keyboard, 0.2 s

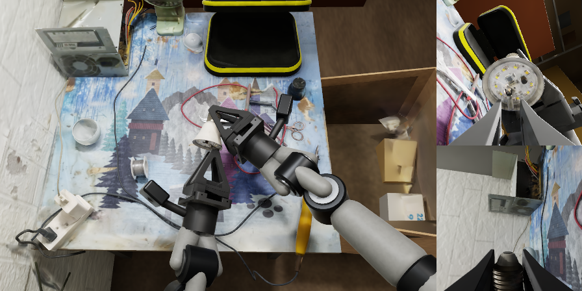R -13 585 323, -72 5 69, 14 99 6, 25. L -19 600 242, 19 -8 98, 40 -91 -15, 17. Camera 711, -1 91 41, 100 2 0

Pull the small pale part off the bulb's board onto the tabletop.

R> x25 L> d1 w3 x1
